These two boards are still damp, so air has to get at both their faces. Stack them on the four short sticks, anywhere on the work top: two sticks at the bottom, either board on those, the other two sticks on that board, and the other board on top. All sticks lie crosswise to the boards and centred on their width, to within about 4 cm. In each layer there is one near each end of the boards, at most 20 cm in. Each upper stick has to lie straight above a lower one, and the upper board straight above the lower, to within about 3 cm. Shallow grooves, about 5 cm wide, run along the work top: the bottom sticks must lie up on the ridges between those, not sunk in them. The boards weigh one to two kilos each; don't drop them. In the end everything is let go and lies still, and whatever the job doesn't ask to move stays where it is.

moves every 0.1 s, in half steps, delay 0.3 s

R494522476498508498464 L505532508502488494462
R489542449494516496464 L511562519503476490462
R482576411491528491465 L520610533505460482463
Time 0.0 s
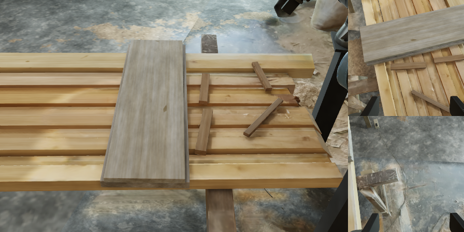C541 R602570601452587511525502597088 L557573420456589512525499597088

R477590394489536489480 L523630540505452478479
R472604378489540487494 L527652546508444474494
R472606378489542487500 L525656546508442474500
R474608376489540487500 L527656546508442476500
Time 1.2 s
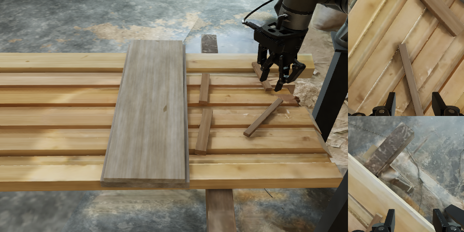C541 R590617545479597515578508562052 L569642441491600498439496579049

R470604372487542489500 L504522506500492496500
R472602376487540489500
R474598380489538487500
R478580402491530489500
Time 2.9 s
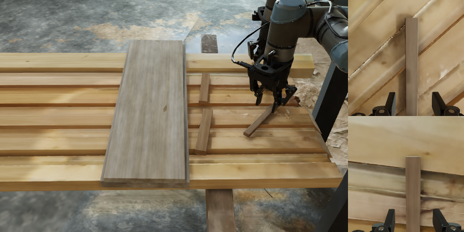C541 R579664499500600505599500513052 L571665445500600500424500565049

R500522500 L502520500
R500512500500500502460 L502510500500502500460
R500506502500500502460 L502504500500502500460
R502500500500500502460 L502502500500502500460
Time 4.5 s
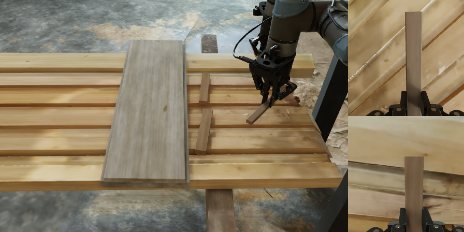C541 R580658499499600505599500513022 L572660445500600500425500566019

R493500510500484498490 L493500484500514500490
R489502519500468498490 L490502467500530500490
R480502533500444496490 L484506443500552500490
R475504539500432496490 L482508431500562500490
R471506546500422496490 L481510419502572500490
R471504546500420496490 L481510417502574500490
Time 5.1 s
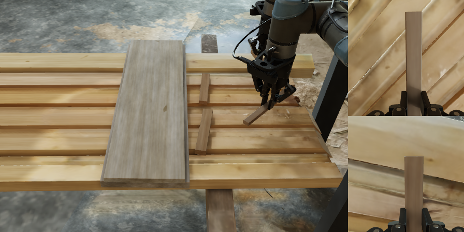C541 R578658501499600505597500526022 L571660442500600500433500574019

R471504546500420496490 L481512421500572500490
R471504546500420494490 L483512429500566500490
R471506548500420494490 L489526449500546498490
R471504548500420494490 L494538468500528498490
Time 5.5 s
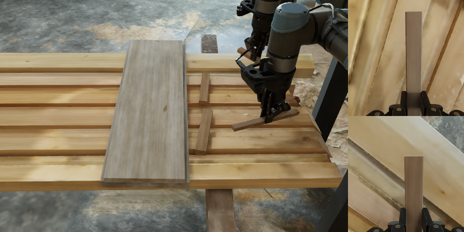C541 R573659509499600505574497568022 L567661428499600501471499596019

R471504544500424496490 L499544488500510500490
R471504542500426496490 L500538494
R480520531500446496490 L502530500
R486534523500462498490 L502524502
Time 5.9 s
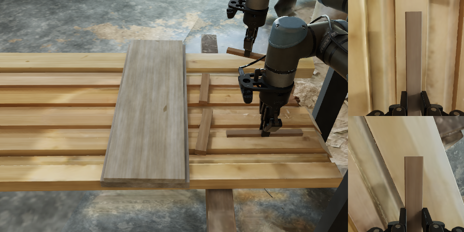C541 R568660518500600505532495595022 L565666419500600501498499600019

R493544510500486500490 L502514502500500498522
R498542506500494500490 L500506500500500498522
R500532502 L500502500500500500522
R502526502 L500500500500500500513
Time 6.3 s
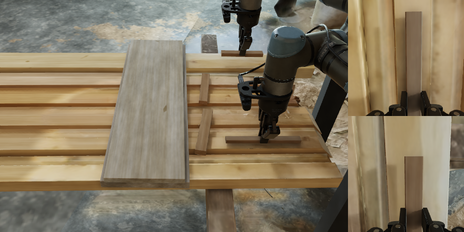C541 R565663523500600505500495600022 L565671419500600501499499600019

R502514500500500500521
R502510500500500500521
R500502500500500498521
R500502500500500498515
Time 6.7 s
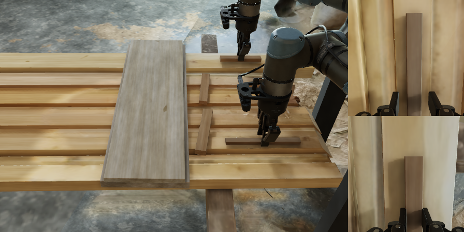C541 R564669523500600505499495600022 L565672419500600501499499600041

hold
hold
hold
R496474502498500500512 L496472498502500500515
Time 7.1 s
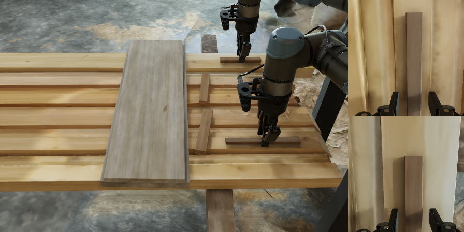C541 R564669523500600505499495600043 L565672419500600501499499600041

R492448503496500500512 L494444496502500500515
R445442520480500501512 L456422473516500501514
R403462536464500502500 L423426453528500500500
R366480552450502501500 L388440431542500501500
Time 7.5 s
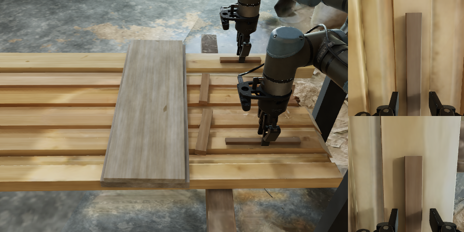C541 R564667524501600504499496600049 L565669419500600501499499600048

R364486551448502501500 L382454428544500499500
R360486555446502501500 L375470422546500499500
R362488555446502501500 L375478422546502499500
R362486555446502501500 L375488420548502501500
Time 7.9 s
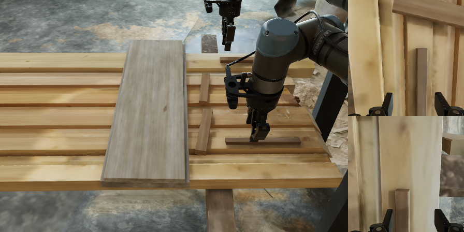C541 R547661530500598482499518598056 L550657411500598519499481598056

R362486555448502501500 L373490420548500501500
R362486555448500501500 L375496420546500499500
R362486555448500499500 L373496420546500499500
R366488554448502499500 L373504420548502499500
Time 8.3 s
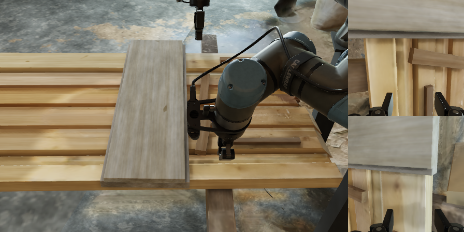C541 R522658540500586450500550586056 L527653396501588547500453588056

R374488552450502499500 L373510420548500499500
R399490542460502501500 L381524424544500499500
R420490533470500502500 L386530429542500501500
R461496516486500501500 L411532444534500500500
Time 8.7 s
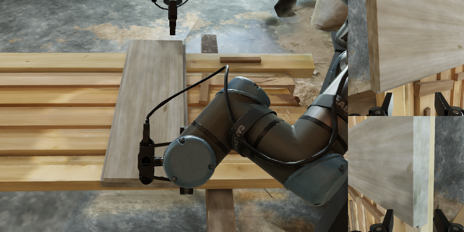C541 R498655549499566425501575566056 L504652382501571571500429571056

R483500509494500500500 L431528455528500500500
L467516476514500499500
L485506487
hold
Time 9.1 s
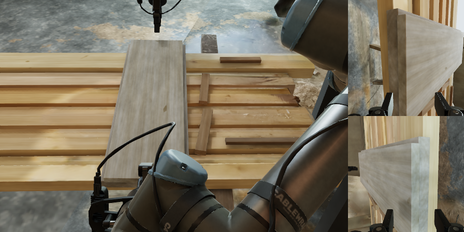C541 R485654554499552415501585552056 L485657370501551586500414551056

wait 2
L501504514482500501500
L502506528466500502500
L505508548444500500500
L504508556438500502500
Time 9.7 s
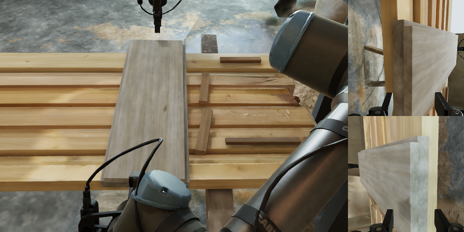C541 R485655554499552415501585552056 L482658368502548588500412548056

L502510556448500501500
L501510552466500502500
L501510544486500499500
L501506542494500500500
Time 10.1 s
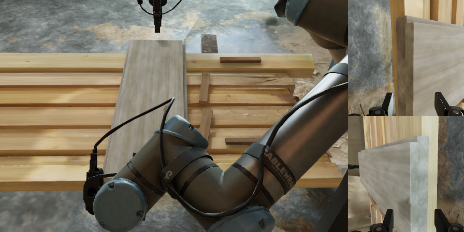C541 R485655554499552415501585552056 L483660376501574568501432574056

L500502534
L500500534
L502498532
L502498534
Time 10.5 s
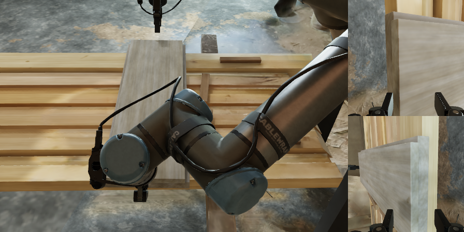C541 R485654554499552415501585552056 L483662384501581559501441581056

L501500522
L499500512
L500490476506500500500
L500480444512500501500
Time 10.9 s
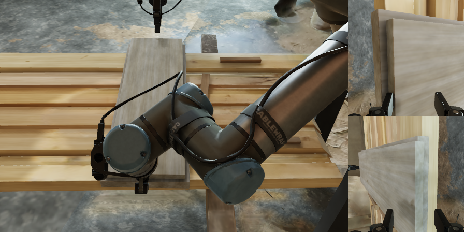C541 R485654554499552415501585552056 L483662389501581559501441581056

L499480422540500501500
L499488426562500498500
L498494442566500498500
L499496454552500499500
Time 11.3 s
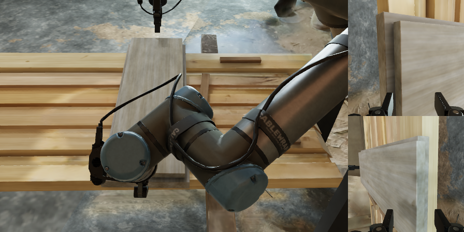C541 R485654554499552415501585552056 L483659383501577563501437577056

L500500476528500500500
L499502488512500501500
hold
hold
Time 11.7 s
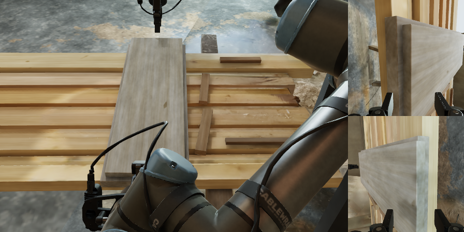C541 R485654554499552415501585552056 L483658373501550586501414550056

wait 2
R499516480 L499504484502500500500
R500534462 L500506466506500498500
R501542450 L499508452508500499500
R503544454 L501510452508500499500
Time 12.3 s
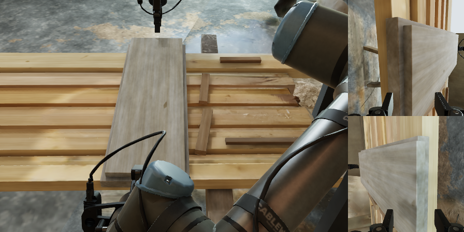C541 R485654554499552415501585552056 L483658372501548588501412548056

R500532464 L500508470
R502528468 L501504486
R502520476
R503520480
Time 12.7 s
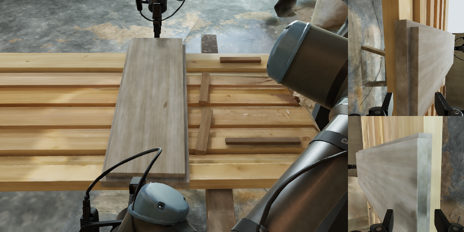C541 R485660547498552415501585552056 L482659365502544590500410544056

R501514488500500500460
R502510494500500498460
R502508498500500498460
R502508498500500498460
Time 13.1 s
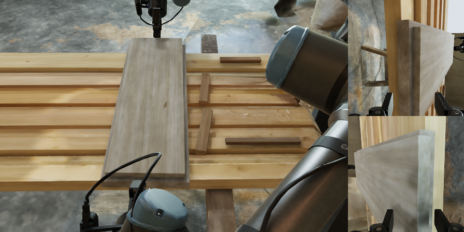C541 R485662543498552415501585552055 L482659364502544590500410544056

R500504498498500500472
R500504498498500500472
R502490498502500500472
R500474500
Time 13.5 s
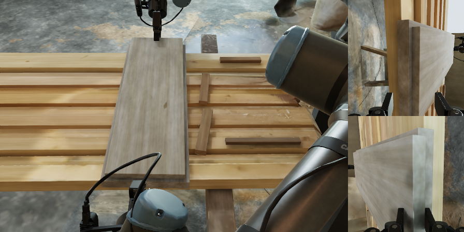C541 R485663543499552415501585552028 L482659364502544590500410544056

R500462498508500501490
R500460496506500500490
R499472486
R500486474
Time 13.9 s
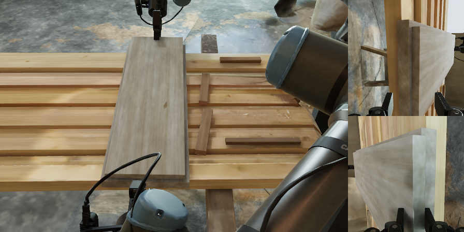C541 R485661543499553415501585553028 L482659364502544590500410544056

R500496466
R500496464
R500496466
R500496466
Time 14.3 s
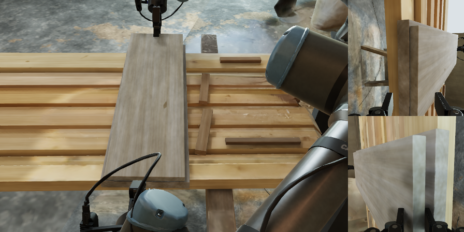C541 R485657540498555417501583555028 L482659364502544590500410544056

R499496478
R499496488
R500496498
hold
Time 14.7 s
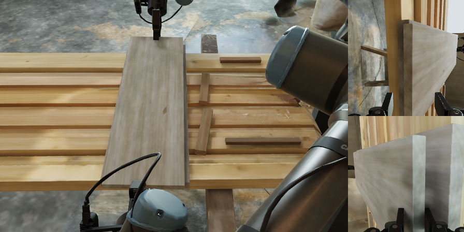C541 R485657534498555417501583555028 L482659364502544590500410544056

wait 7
L498514524
L497528548
L498532562
L496524558498500502500
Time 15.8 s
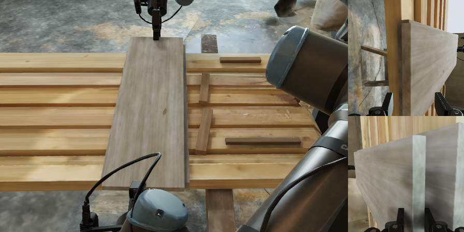C541 R485657533498555417501583555028 L482660364502544590500410544056

L499516544
L498514538
L498508526
L499506522
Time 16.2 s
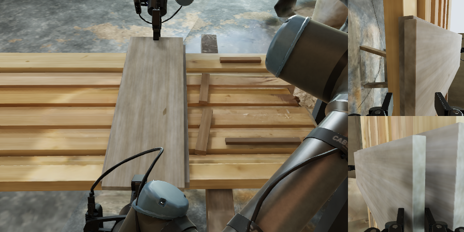C541 R485657533498555417501583555028 L482665373502544590500410544056

L499500512500500500460
L500498506500500500460
L498496502500500500460
L498496502500500500462
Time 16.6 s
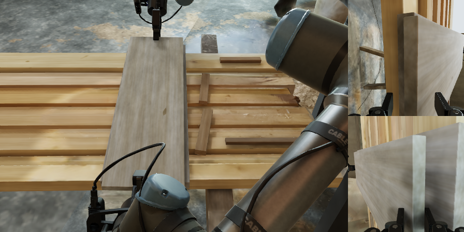C541 R485657533498555417501583555028 L482667378502544590500410544055

L498498502498500500471
L500498502500500500471
R500484500 L500482502500500500471
R500468500 L500466502
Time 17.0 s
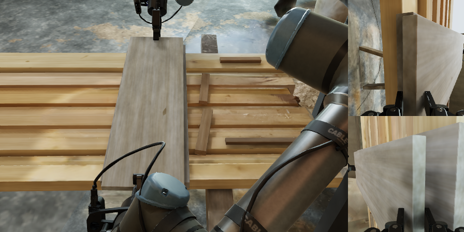C541 R485657533498555417501583555028 L482667378501544590500410544030

R500458500 L500456502
R498458500 L498456502
R498474500 L498470502
R498486498 L498484500
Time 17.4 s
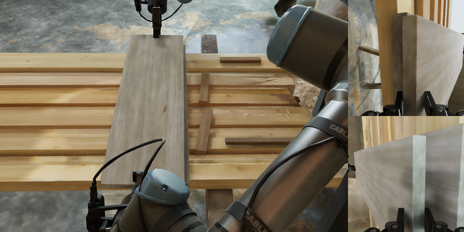C541 R485654534498555417501583555028 L482664378502544590500410544030

L498496500
L498496500
hold
hold
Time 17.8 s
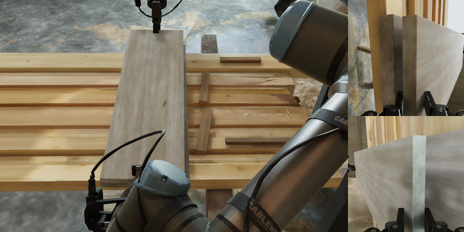C541 R485650534498555417501583555028 L482660378502544590500410544030

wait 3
R530494502 L530488504
R558486504 L560480506
R598482508500498500490 L602474509498500502490
R612486509 L618476510
R626496510498498500490 L634484511
R626504510 L634492511498500500490
R628512510496498500490 L635500513
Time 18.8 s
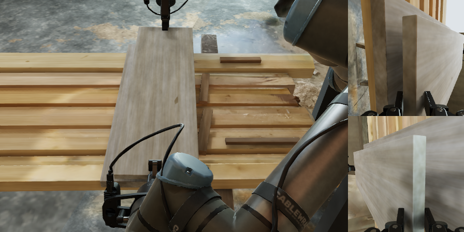C541 R496647535499555417501583555028 L494657379501545589500411545030

R628510510 L636502511498498500490
R628516508 L636506511
R626518510 L634508511498498500490
R626524510498498502490 L633514513
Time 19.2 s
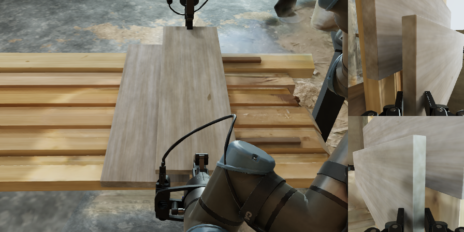C541 R519648537500554416500584554028 L518655381501546589501411546030

R626528510 L633518513
R624536510 L632526510498498502490
R620540510498500500490 L627532512
R594546508 L600538510
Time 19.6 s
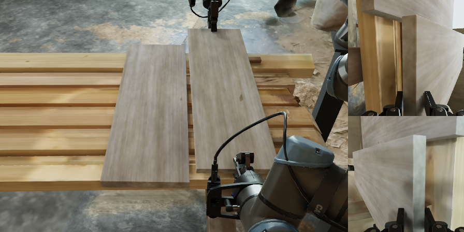C541 R542651539500554416499584554028 L542657383500547588500412547030

R568544504 L572540507
R532542502 L534540504
R516540501 L518540503
R502532500 L502532502
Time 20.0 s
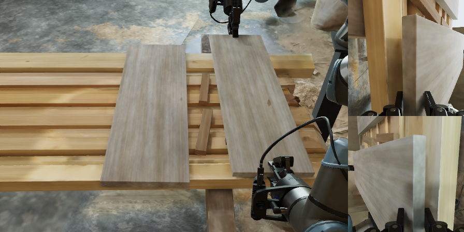C541 R561658540500553415499585553028 L562663385499548588501412548030

R502526500 L502524502
R502516500498498500524 L502514502500500498523
R502510500498498498525 L502508502500500498523
R502504500498500498525 L502502502500500498523
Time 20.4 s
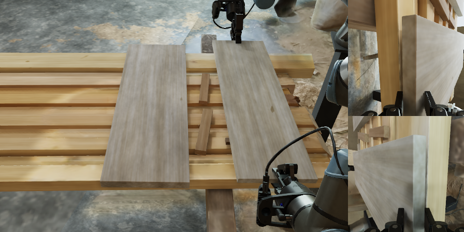C541 R564664540500553415499585553028 L565669385499548588501412548030

R502504502500502498518 L502502502500500500515
R502506502500502500506
R502506502
R502504502
